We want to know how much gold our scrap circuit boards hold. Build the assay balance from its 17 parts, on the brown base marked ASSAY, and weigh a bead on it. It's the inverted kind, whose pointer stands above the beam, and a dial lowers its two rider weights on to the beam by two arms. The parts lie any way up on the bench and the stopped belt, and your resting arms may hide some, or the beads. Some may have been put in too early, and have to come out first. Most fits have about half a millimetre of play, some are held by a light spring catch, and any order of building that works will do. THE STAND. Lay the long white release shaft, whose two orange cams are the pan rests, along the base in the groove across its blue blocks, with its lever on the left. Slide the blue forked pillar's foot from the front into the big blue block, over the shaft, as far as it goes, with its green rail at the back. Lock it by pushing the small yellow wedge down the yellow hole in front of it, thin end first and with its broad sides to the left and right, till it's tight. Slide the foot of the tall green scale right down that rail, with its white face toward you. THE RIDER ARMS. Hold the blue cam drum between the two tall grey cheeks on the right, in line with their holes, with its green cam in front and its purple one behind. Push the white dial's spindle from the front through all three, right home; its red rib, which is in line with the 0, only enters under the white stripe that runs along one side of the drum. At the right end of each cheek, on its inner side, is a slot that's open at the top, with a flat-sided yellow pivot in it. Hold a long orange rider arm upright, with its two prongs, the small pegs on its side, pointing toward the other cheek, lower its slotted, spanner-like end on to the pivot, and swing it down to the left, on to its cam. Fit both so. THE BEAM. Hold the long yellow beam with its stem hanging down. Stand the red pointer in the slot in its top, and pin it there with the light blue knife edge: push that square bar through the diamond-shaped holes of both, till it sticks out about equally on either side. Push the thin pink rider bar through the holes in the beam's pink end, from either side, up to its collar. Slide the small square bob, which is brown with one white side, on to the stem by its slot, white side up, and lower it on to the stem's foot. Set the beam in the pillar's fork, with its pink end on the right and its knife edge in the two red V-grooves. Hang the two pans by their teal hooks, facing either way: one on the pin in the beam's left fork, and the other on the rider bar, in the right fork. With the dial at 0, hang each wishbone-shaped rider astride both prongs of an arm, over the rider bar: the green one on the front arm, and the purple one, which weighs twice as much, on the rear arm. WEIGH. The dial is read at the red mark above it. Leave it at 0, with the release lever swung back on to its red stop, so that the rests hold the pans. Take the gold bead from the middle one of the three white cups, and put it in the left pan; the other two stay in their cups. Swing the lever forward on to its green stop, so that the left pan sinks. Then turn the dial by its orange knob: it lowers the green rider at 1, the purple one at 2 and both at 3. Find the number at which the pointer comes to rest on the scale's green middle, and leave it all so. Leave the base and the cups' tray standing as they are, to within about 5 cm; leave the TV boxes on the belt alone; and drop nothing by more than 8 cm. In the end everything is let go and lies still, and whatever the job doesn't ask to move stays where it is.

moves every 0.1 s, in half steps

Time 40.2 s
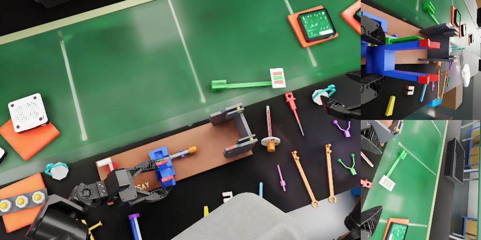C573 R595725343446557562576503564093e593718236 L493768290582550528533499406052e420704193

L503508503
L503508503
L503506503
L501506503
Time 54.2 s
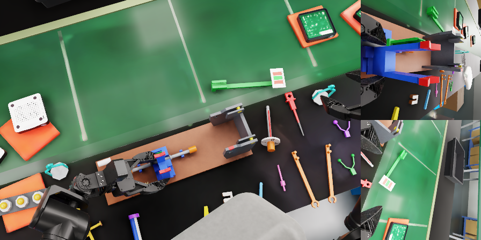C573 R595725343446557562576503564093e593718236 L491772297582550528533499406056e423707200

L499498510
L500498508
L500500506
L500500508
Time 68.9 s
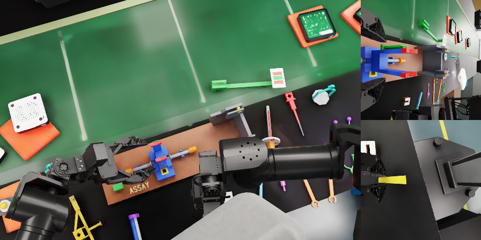C573 R520778267502596473400501495011e602697283 L482757303582550527532499405068e417701202

R497492501
hold
hold
R481482515498496506490e493494510
R428436551499488518490e468478536
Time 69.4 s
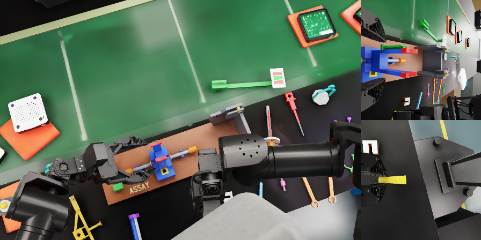C573 R517775269500596472400498492011e600695285 L482757303582550527532499405068e417701202

R367370593501480538490e438456567
R331306607501472551490e423432581
R338270592502468553490e419416580
R368278562506470550490e431418562
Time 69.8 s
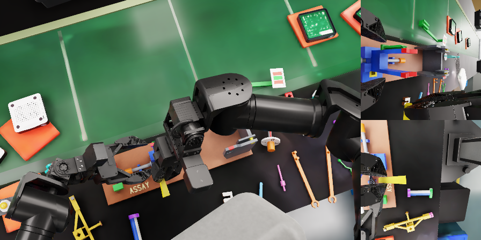C573 R486736285474591467411465471011e586683299 L482757303582550527532499405068e417701202

R420348536505480533490e457442537
R468436515502492513490e483474516
R492488504
hold
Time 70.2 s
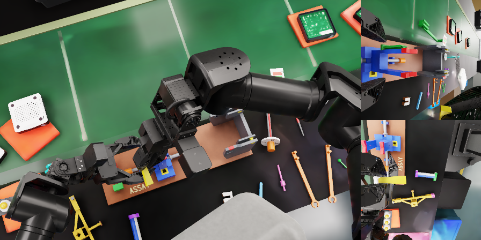C573 R480722288467589467417456466011e582677303 L482757303582550527532499405068e417701202

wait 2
L494502500503498503500e500500494
L478506504510494507500e498498480
L458508506518490516500e497496463
L438506506526488525500e493494448
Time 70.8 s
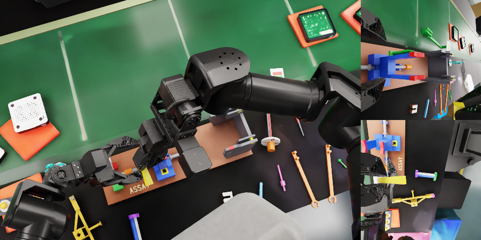C573 R479722288467588467417456465011e582677303 L476758304576554537537511408068e416701196

L424496504534488532500e491488434
L412486500541488538500e490480424
L411470491545490543500e487470419
L417452483548496546500e486460416
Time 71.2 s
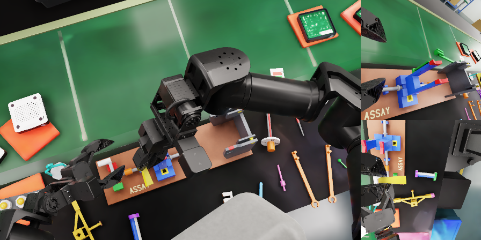C573 R479722288467588467417456465011e582677303 L457754304554558560534550421068e414696182

L438432477550506549500e485452420
L463420470552516549500e484444428
L495412461550526547500e482438436
L526414449545532543500e481434446
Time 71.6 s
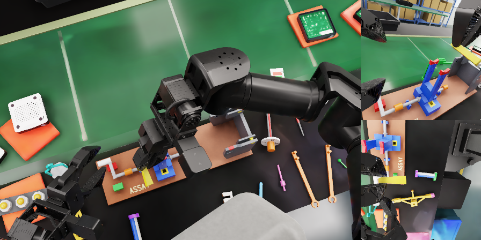C573 R479722288467588467417456465011e582677303 L451739300544550574505581442068e411686169

L556418442543540538500e482434457
L577432434538546533500e482438469
L584446430531546528500e484442478
L584460430525542522500e485450487
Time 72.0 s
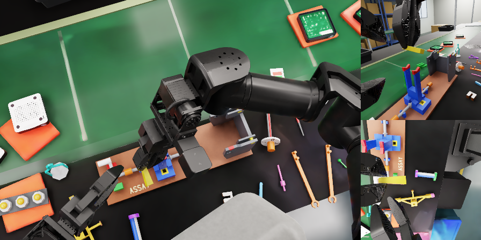C573 R479722288467588467417456465011e582677303 L468723285558540571467591475068e408673162

L574470435518538516500e488460492
L556482446511528512500e490470497
L531490468506516506500e494482498
L512498487502508501500e498494499
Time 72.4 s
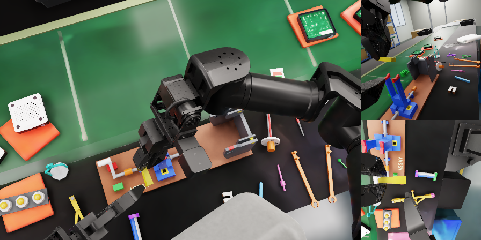C573 R479722288467588467417456465011e582677303 L477720276566539564458590488068e406667161

hold
hold
hold
hold
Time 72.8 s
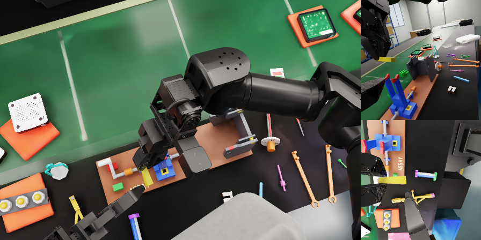C573 R479722288467588467417456465011e582677303 L478720276567539563458590489068e406667161

L502500501499500502460
L503500503501498503460
L505498504502498501467
L505500504500500500486
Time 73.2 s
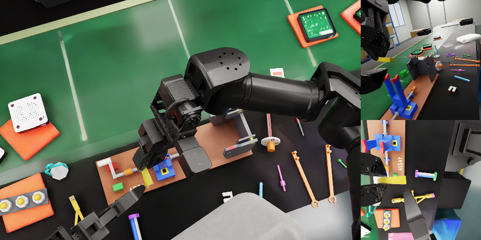C573 R479722288467588467417456465011e582677303 L478720276567540563457590489029e406668161

L506502506500500500495
L506504508
L508504507
L506504508
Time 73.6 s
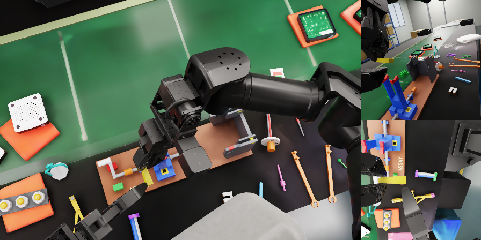C573 R479722288467588467417456465011e582677303 L480721278567539563457590489026e404667163

L506506506
L505506506
L505504506
L505504506
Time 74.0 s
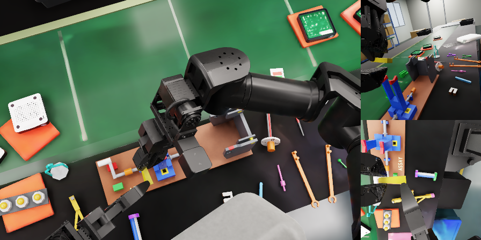C573 R479722288467588467417456465011e582677303 L481721279567539563457590489026e403667166

L505504506
L505504506
L505504506
L503504505
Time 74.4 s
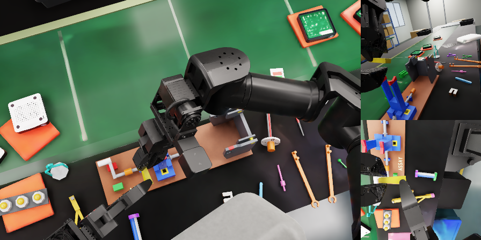C573 R479722288467588467417456465011e582677303 L482722280567539563457590489026e402667167

L503504505
L503504505
L505504506
L503504505
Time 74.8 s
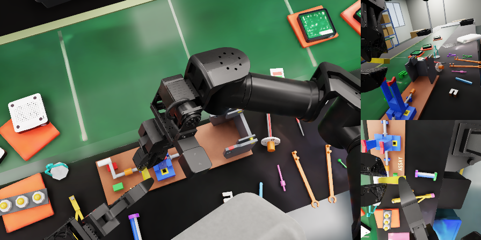C573 R479722288467588467417456465011e582677303 L483722281567539563457590489026e401667169

L499504502
L497504501
hold
hold
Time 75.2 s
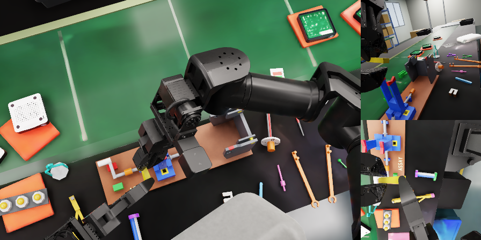C573 R479722288467588467417456465011e582677303 L483723281567539563457590489026e401667169

L497500501499500502474
L499500502499500502474
L499498502500500500484
L500498500500500500491
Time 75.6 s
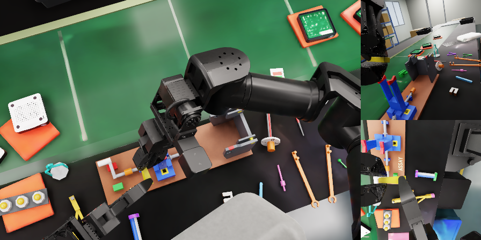C573 R479722288467589467417456465011e582677303 L483723281566540563456589489010e401667170

L502498501500500500491
L502498501500500500491
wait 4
R500500500500500500514
R500500500500500500512
R500500500500500500509
L498504499
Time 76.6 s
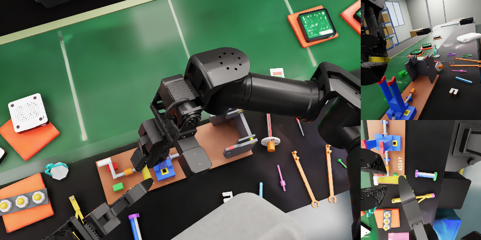C573 R479722288467588467417456465021e582677303 L483722281567540563457589489010e401667170

L498504499
L498504499
hold
R503492503
R505486506
R510472514
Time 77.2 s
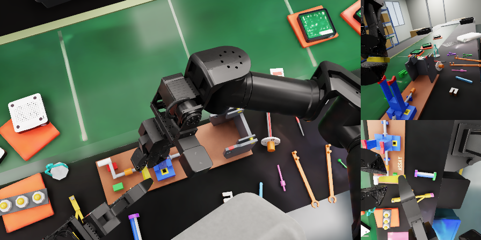C573 R480720288468588466417456465021e582676303 L483723281566540563456589489010e401667170

R515462519
R514458521
R515460519
R510454514e513462512
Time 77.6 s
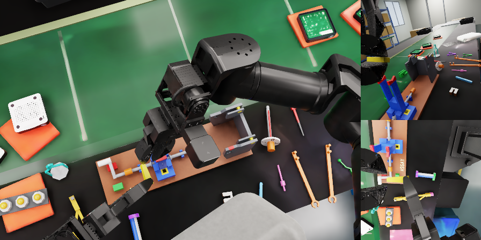C573 R483712290467588466417456465021e584672305 L483723281566540563456589489010e401667170

R504446508e510454516
R500444506
R501446504
R501468504
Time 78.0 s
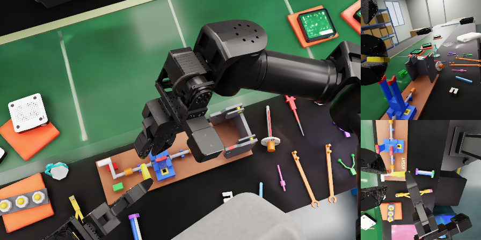C573 R483702291467588467417456465021e584665307 L483723281566540563456589489010e401667170

R499488504
hold
hold
L499498504500496492491e506508494
L496496511496484472491e518526483
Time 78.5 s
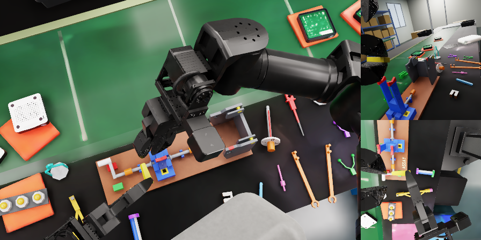C573 R483701291467588467417456465021e584665307 L483723281567538564458590489010e401668169

L491496522488468444491e535550469
L481500534484454422491e554572460
L466514542485442407491e575590460
L455536543484432397491e592600466
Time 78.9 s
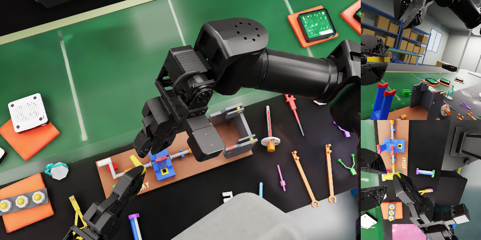C573 R483701291467589467417456465021e584665307 L477722290552505585528593478010e415684162

L458570535482428394491e606602476
L477602520479430399491e614598491
L507626504474436408491e616586502
L538630491472444422491e612572511
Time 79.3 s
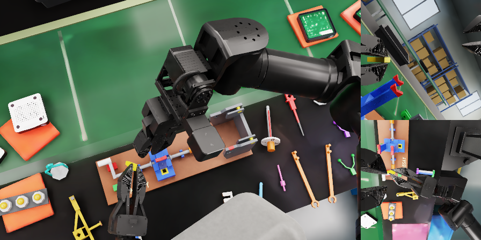C573 R483701291467589467417456465021e584665307 L472742293502500600588548498010e436702160

L564618484473456437491e597556517
L570590484479470454491e576540519
L552554489487486475491e544522514
L524520497494496492491e517508505
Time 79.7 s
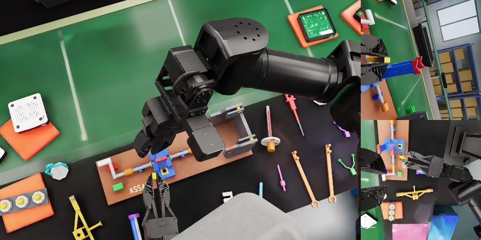C573 R483701291467589467417456465021e584665307 L482758290485514598597522511010e450710163

L502504501
L497500501
hold
hold
L510504507498486485491e521512513
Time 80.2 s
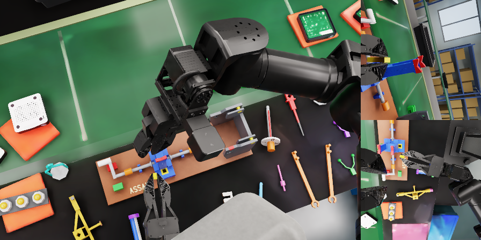C573 R483701291467589467417456465021e584665307 L482759291483515597597520514010e452711164

L538514520493462456491e563532538
L564516522490462451491e574534546
L550502513497486476491e540518527
L515500505
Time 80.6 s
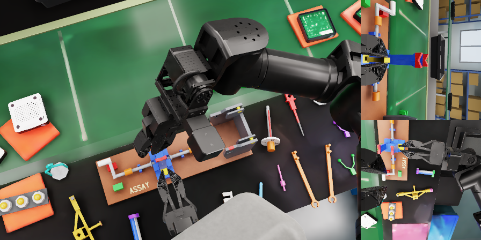C573 R483701291467589467417456465021e584665307 L490761293469525592595499532010e461715170

hold
hold
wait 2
L499504502
L498506506
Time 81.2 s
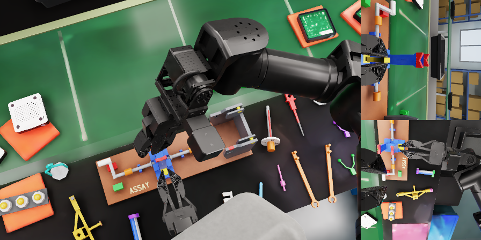C573 R483701291467589467417456465021e584665307 L490761293470525592595499531010e461715170

L496506507
L496504507
L498506506
L498504506e490506518
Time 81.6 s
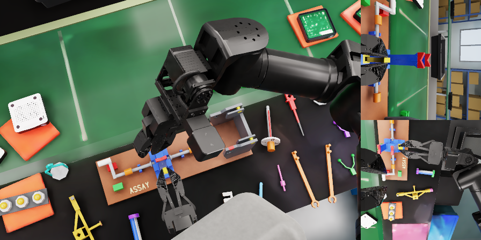C573 R483701291467589467417456465021e584665307 L489762295470525592595499532010e461716171

L498504506e488506519
L500504506502500501491
L499506504
L499506504
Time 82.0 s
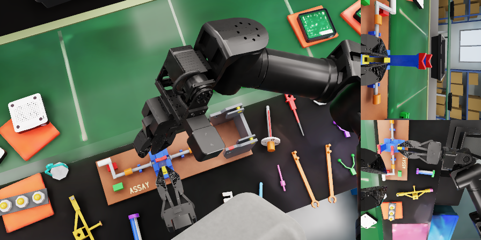C573 R483701291467589467417456465021e584664307 L489763296469525592595500532010e459716173

L501504504
L501506504
L499506502e491504514
L500506500e489504515
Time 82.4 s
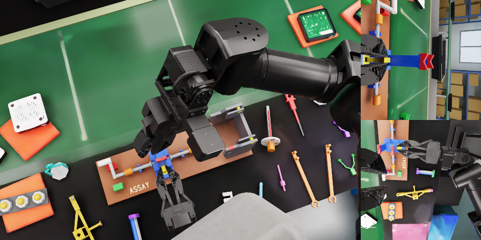C573 R483701291467588467417456465021e584664307 L488765296469525592595499532010e459717175

hold
hold
hold
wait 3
L500504500
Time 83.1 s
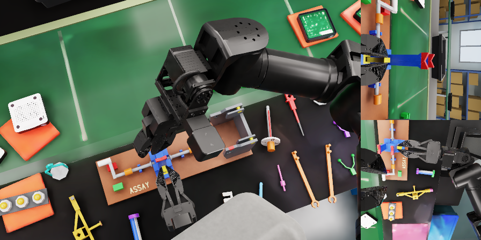C573 R483701291467588467417456465021e584664307 L489765296469525592595499532010e458717176

L500506500
L500504500
L501504503
L503506503
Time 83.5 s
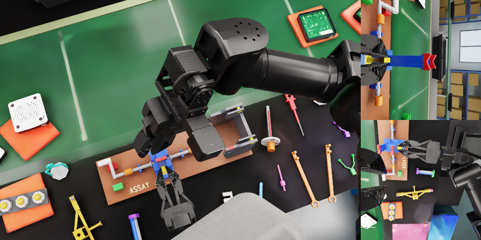C573 R483701291467588467417456465021e584664307 L488766296469525592595499532010e458717176

L504506501
L502506501e494502513
L502506501e491504514
L502506501
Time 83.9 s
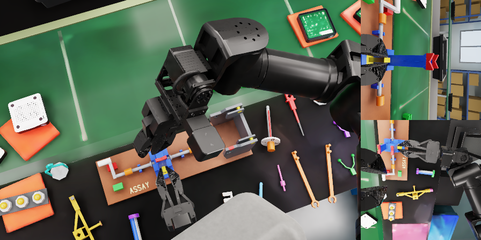C573 R483701291467588467417456465021e584664307 L488767296469525592595499532010e457717178

L502506501
L502508501
L502506501
L502506501
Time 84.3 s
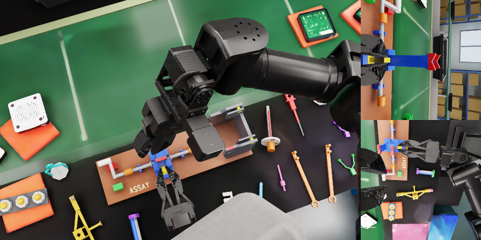C573 R483701291467588467417456465021e584664307 L488768296469524592595499532010e458718178

L503508499
L503508499
L503508499e494502513
L503510499e493502515
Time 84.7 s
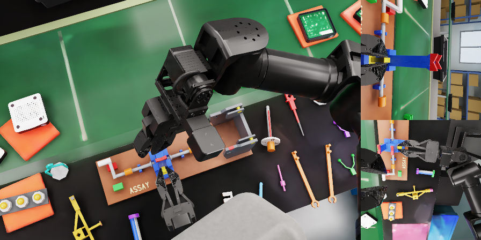C573 R483701291467588467417456465021e584664307 L488769296469524592595499532010e457718179

L504508499
L503506499
L503506499
L503506499
L503506499
L503506499
L503506499
L503506499
L503506499
L503508499
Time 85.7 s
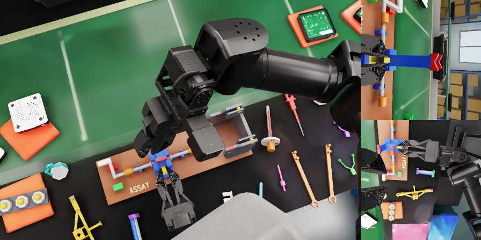C573 R483701291467588467417456465021e584664307 L488769296469524592595499532010e457718180

L503510499
L503510499
L503512499
L503512499
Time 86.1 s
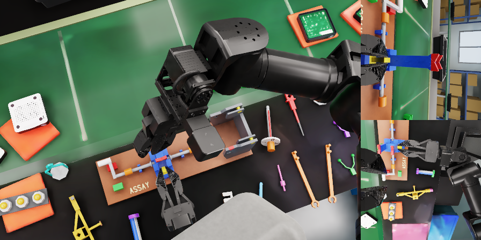C573 R483701291467588467417456465021e584664307 L488769296469523592595498532010e457718180

L503512499
L503512499
L503512499
L503512499
L503512499
L503512499
L503512499
L503512499496500499517
L503512499496500499517
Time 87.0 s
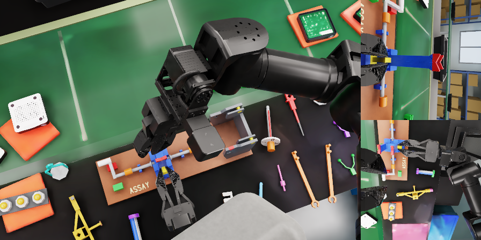C573 R483701291467588467417456465021e584664307 L488770296469524592595498533012e457718180

L503508499497500501514
L502500501500500500506
hold
hold
